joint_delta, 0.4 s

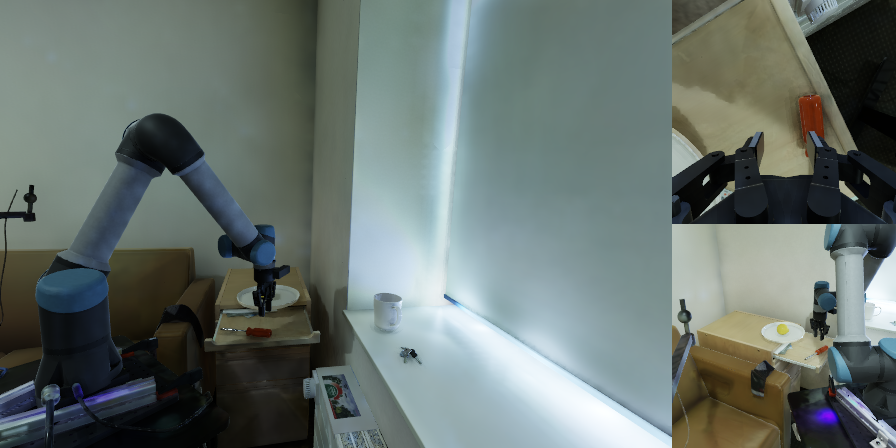R joints -190 -62 115 -143 -90 58, 549 42 87, 0 -1 -100, -93 -38 1, 42. Camera -195 -844 549, 79 60 -13, 61 -79 2

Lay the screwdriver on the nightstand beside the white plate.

R480465569464503398501
